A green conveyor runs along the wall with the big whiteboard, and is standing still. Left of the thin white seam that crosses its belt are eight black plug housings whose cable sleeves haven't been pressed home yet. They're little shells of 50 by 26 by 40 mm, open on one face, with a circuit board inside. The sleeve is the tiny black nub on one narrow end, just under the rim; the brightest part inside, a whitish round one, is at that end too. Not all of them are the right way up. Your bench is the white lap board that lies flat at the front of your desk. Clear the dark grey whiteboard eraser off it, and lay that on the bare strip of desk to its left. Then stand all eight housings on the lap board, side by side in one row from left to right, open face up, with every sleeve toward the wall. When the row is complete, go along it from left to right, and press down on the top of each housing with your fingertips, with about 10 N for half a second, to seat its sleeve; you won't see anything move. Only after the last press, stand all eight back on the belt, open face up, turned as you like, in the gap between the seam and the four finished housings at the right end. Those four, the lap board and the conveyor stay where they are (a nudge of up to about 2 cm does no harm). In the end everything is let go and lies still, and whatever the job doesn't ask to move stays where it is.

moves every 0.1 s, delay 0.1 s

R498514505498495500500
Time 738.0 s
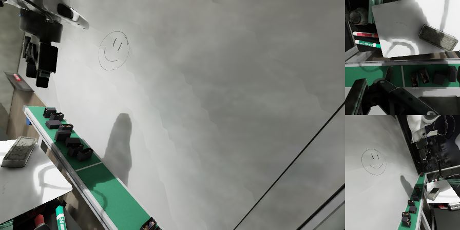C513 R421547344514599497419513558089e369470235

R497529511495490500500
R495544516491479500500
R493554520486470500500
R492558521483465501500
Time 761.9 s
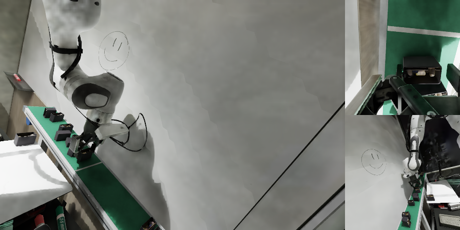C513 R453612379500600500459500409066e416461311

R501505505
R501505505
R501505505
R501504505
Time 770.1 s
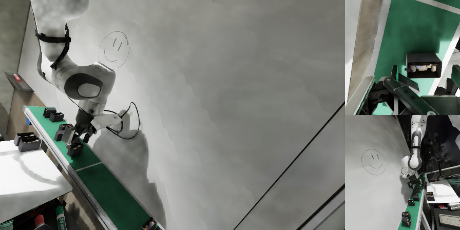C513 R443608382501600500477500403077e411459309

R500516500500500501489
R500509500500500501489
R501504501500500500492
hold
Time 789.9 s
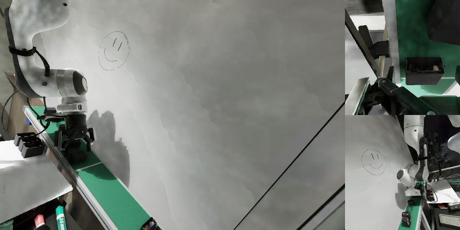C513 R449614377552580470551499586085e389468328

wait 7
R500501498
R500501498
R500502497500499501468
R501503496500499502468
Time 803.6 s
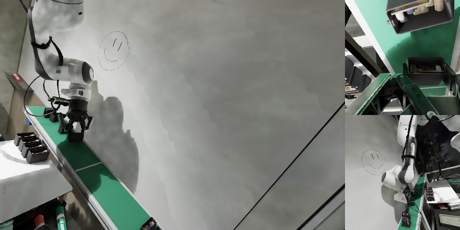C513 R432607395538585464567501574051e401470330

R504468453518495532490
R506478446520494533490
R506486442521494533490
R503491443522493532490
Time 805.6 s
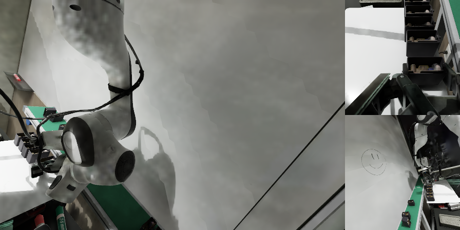C513 R436610352429561536547502588051e428465310

R488497503501499503490
R490497501
R491498499
R491498499
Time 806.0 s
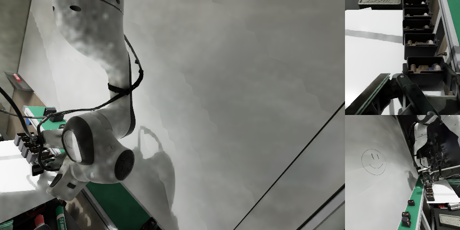C513 R435610354429560536546502589051e428465310

R491498499
R492498499
R494498498
R497499498
R499499498
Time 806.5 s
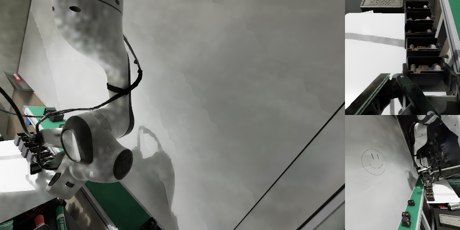C513 R433610354428559535545502589051e428465310

hold
hold
hold
hold
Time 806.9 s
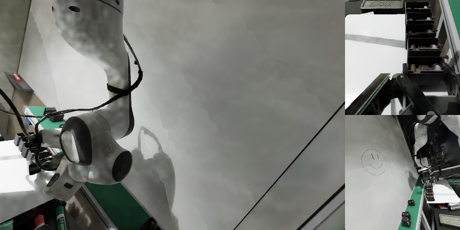C513 R433609353427559536546503589051e428465310

hold
R500502500
R501505500
R501505500500499499527
R501505500500499499527
R502504500500500499527
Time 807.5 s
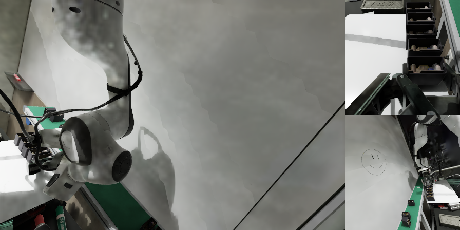C513 R433610353427558536546503589058e428465310

R502504500500500499518
R502503500500500499509
R502502500
R502491500
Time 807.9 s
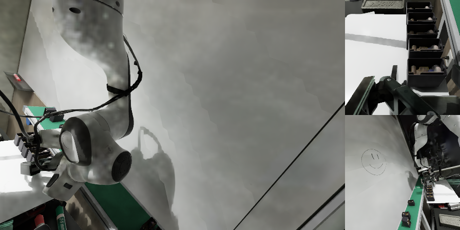C513 R433610353427558536545502589077e428465310

R502479499
R501462502498500495500
R498447503496500492500
R491444514491500482500
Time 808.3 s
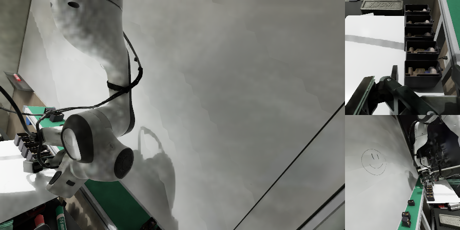C513 R434606354428559536545501589077e425463307

R484449524487500472500
R475462539484499466500
R468474548483499463500
R467485557484499462500
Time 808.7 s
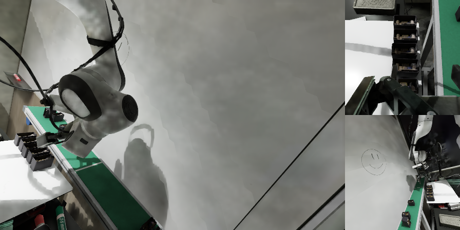C513 R432595364444579526544502590077e410454294

R469493562484499462500
R471498570486499465500
R473500578488499469500
R476506582491499476500
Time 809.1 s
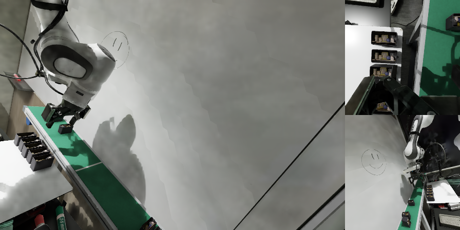C513 R421591382478597509540501591077e400453293

R479515582493500481500
R488530565495501488500
R493541549496501492500
R499545530497501496500
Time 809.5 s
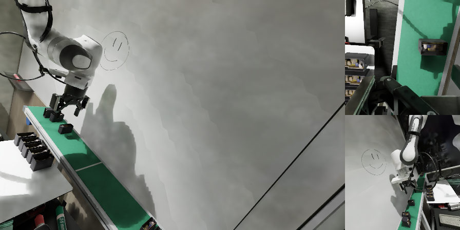C513 R413594401496600502539500592077e401457307

R502542520499501497500
R503527514
R503513511501501497500
R503502510501501497500
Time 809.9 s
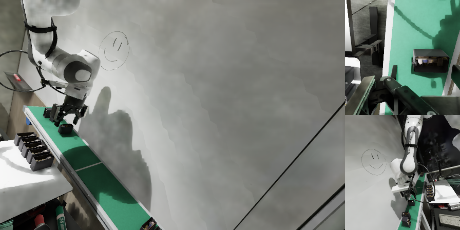C513 R412607405497600499539502592077e404462319

R502496510502500497500
R502495509502500497500
R501496507501500497500
R501497505
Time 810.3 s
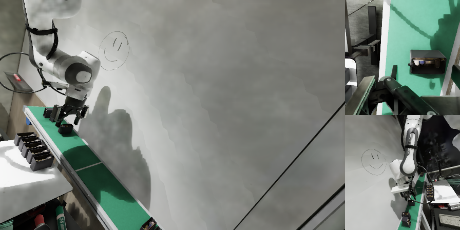C513 R413607406498600499539501592077e404463320

R500498503
hold
hold
hold
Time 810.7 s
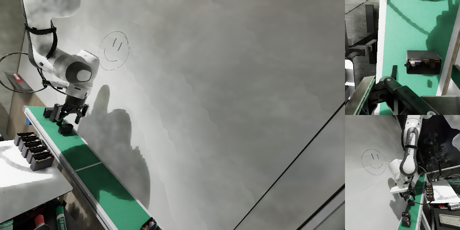C513 R413607407500600500539500592077e404463320

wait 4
R498507500500502500500
R496515501500503500500
R496520501
R497522501
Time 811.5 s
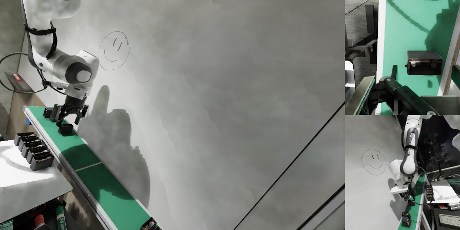C513 R413608407500600500541500591077e404463321

R499517502501501500489
R500511502501501500489
R501505503501501500492
R501502503
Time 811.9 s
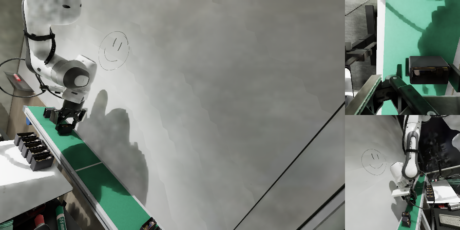C513 R412613407500600499542501591066e404465324

R500501503
R500501503
R500501502
hold
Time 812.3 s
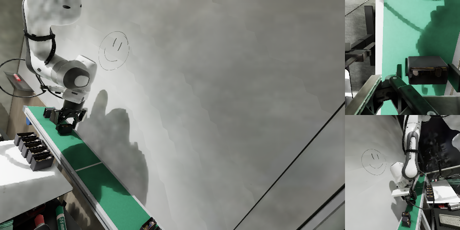C513 R412612407500600500542500591066e404465324

hold
hold
R500501500500500500460
R500500500500500500460
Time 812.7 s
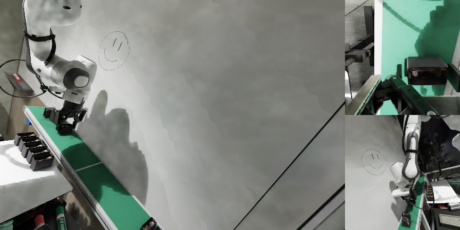C513 R412613407500600500542500591064e404466324

R500499500500500500460
R499499499500500500460
R499488498499500500460
R499477498499500500460
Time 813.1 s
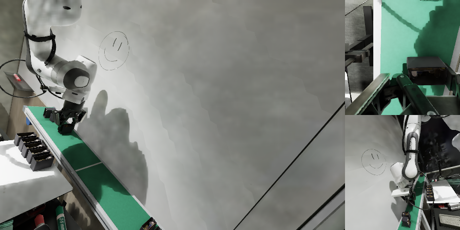C513 R412613408500600501542499591051e404465324

R499459496500493501490
R499443493500487501490
R502441482500471503490
R507445470501459505490
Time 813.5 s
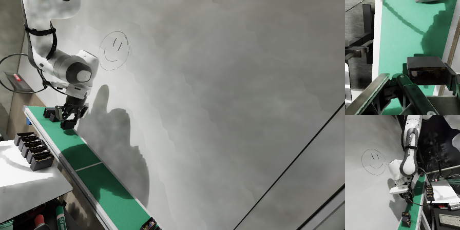C513 R413605409501600502535498594051e403463320

R513460457501449506490
R518473447502444506490
R518484443503443505490
R510490453502457504490
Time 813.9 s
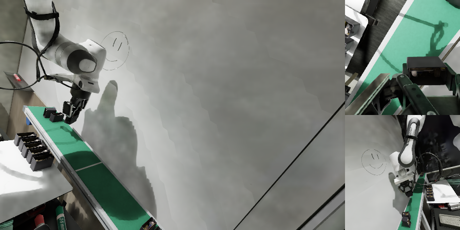C513 R418594402497600503487497599051e403457308

R510492454503456503490
R510493455505451503490
R514494452506445503490
R519494449507442502490
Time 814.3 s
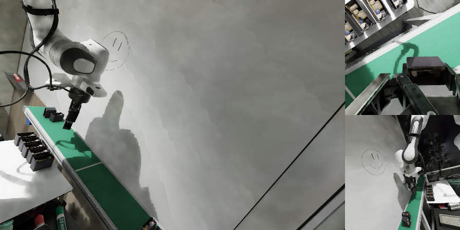C513 R422593390493600501443495582051e402455301

R522493447507440501490
R522493447507439500490
R520493448507440499490
R519493449507440499490
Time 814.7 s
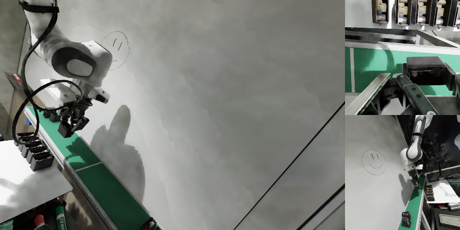C513 R431593375491600500404492527051e401453292

R519493449506439498490
R520494449505439497490
R520496449505438496490
R518502451503438496490
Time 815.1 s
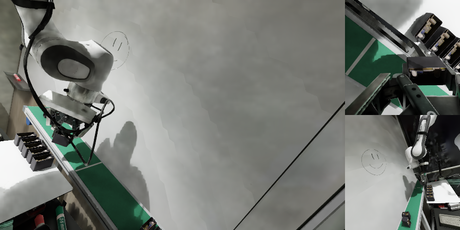C513 R437593363493600499404493474051e400452285

R517507453503439496490
R510520465502445497490
R503531475502450497490
R496538487502465498490
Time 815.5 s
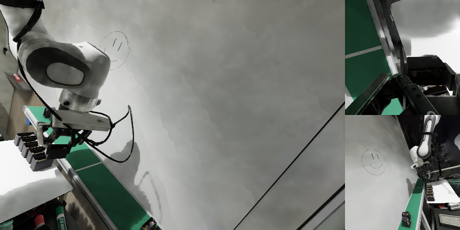C513 R443597351497600497434496425051e401452280

R493543495501478499490
R494536498500488500490
R497528500500493500490
R499517501500496500490
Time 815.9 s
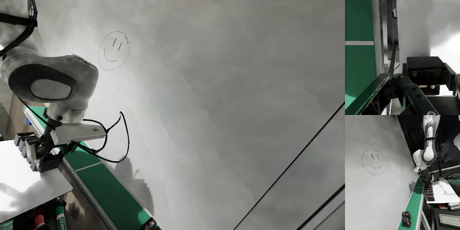C513 R442607349500600497452497412051e404452288

R501508502
R502502503
R502499503
R501498503
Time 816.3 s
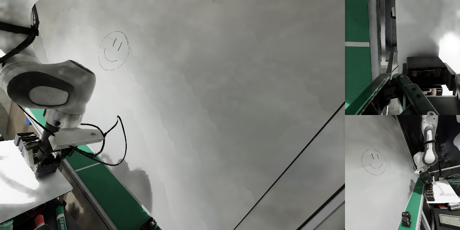C513 R441611348500600496453497412051e406453293

R501499502
hold
hold
hold
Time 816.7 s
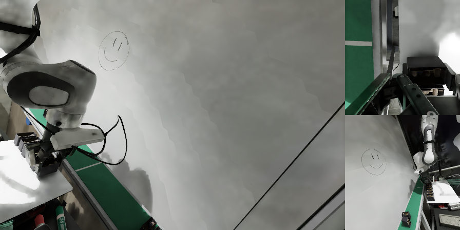C513 R442611349500600497454497411051e406453293

hold
hold
R498502500
R498504500
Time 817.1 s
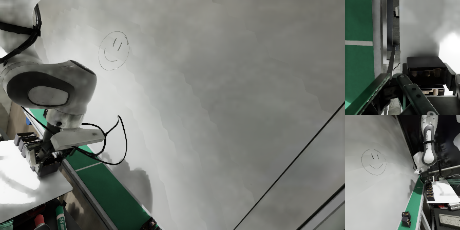C513 R442611349500600497454498411051e406453293

R498504500501500501527
R498504499500500501527
R498504499500500500527
R498503499500500500518
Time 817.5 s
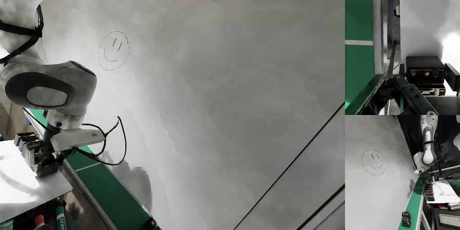C513 R442611349499600498454498411063e406453294

R498502499500500500509
R498501498
R497491498
R497481498
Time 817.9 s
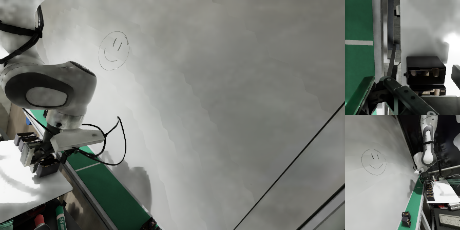C513 R442611350499600498454498411077e406453294

R488475509499499499500
R478471520498499498500
R464475541497498496500
R455481556496497493500
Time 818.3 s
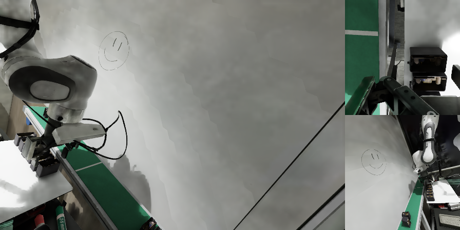C513 R438607354500600499456499410077e404453291

R450489566495496493500
R450495570494496493500
R453500572495496494500
R457504574495496495500
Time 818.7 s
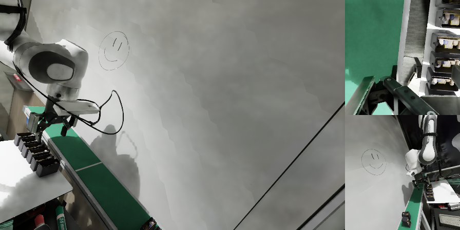C513 R422602373505600499461501408077e400453296

R458506575496496498500
R458506576497497500500
R457506577498497502500
R455505578499498504500
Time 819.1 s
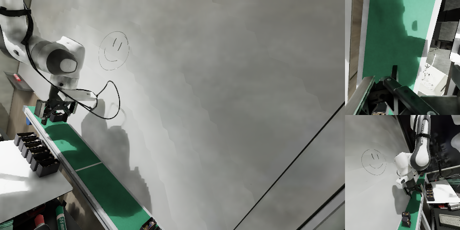C513 R407602395506600500468501405077e398457310

R457506571499498505500
R461508565499499505500
R473512547498500503500
R484516532498502502500
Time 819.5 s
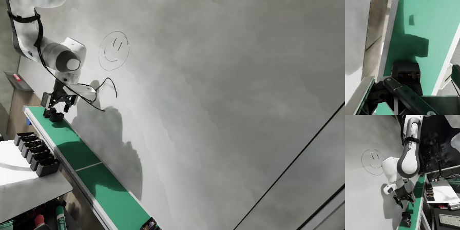C513 R393603416501600502473502404077e398464322

R494513517497503500500
R499508508497503500500
R501502504498503500500
R501498503498503499500
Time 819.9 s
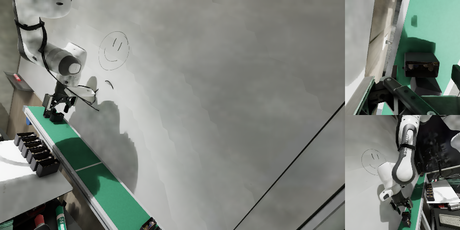C513 R390607421499600502473501404077e397468329

R501496502498503499500
R501496501498503499500
R502497500
R502499499
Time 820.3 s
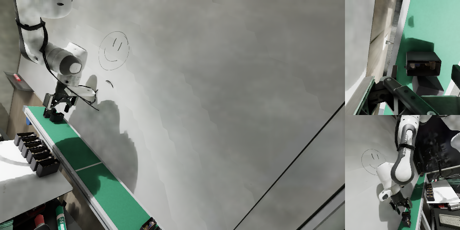C513 R390607422499600501472501404077e397469329

R502500499
R502501499
R503501500
R503501500
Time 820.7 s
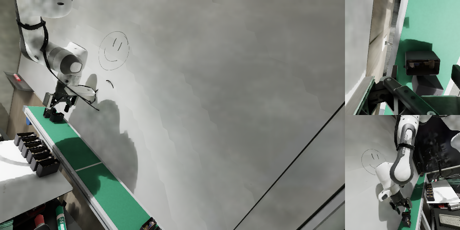C513 R390606422500600500470500405077e397469329

R502501500
hold
hold
hold
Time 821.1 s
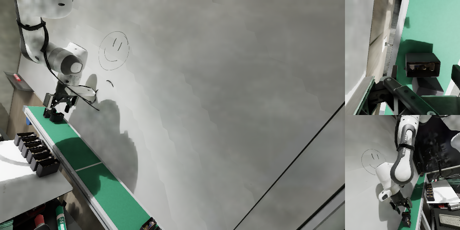C513 R390607422500600500471500404077e398469329

hold
R499507501
R499514501500502500500
R499519501
R499521502
R499515504502500500489
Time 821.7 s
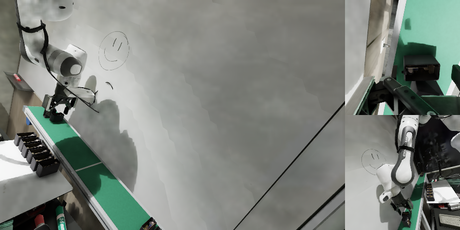C513 R390610421500600498469498405077e398470331

R499509505503500500489
R499503505503500500492
R500500505
R500500504
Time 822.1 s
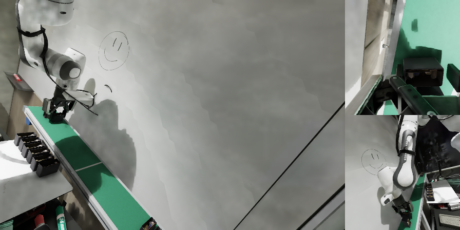C513 R390613421500600498469498405066e398472333

R500500504
R500500502
hold
hold
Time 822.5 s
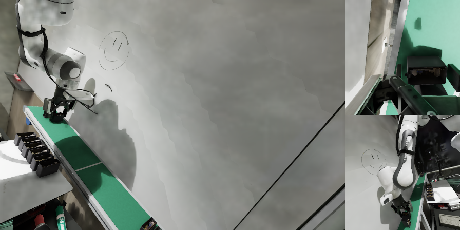C513 R390612422500600500469500405066e398472333

R500501498
R501501498500500500460
R501500498500500500460
R501500498500500500460
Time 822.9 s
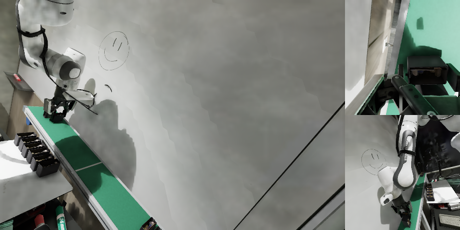C513 R390613422500600500469500405057e398472333

R501499499500500500460
R502488498500500500460
R504478497500500500460
R510466490
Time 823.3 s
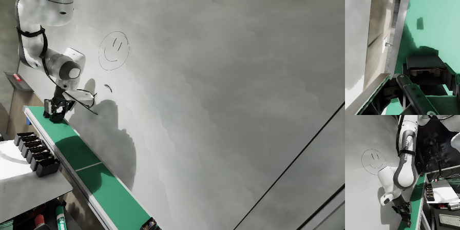C513 R390612422500600501469501405051e398471332

R516457483
R532459465498501500490
R545465450497501501490
R555476437497502502490
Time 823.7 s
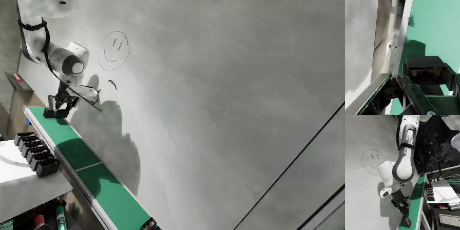C513 R396604420502600502467503405051e399467326

R560484430497503502490
R560489429498503503490
R558491431499503503490
R557491433500502503490
